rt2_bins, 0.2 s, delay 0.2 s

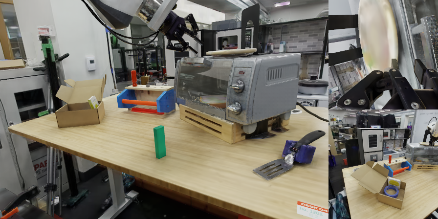R 671 -164 291, 48 -59 -65, -41 51 -76, 27. Camera -25 -445 296, 81 51 -29, 51 -86 -7

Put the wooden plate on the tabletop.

0 128 128 128 128 128 128 171
